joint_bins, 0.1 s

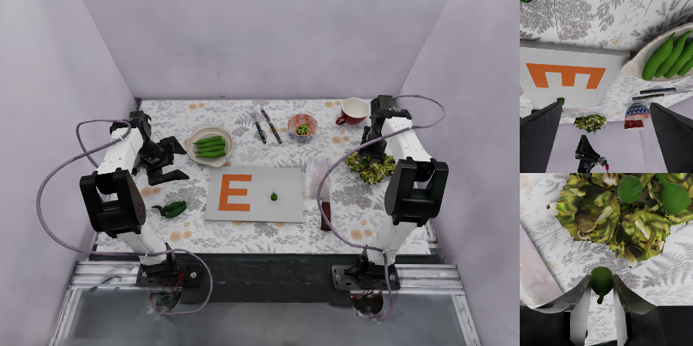R joints -5 104 86 -55 6 15, 371 -340 115, 29 -13 -95, -35 -94 2, 21. L joints 10 96 78 -67 16 -93, 329 284 134, 13 -26 -96, 97 24 7, 93. Camera -198 2 934, 53 2 -85, 2 -100 -2

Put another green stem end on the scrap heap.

124 130 130 129 128 126 41 128 128 128 128 128 128 254
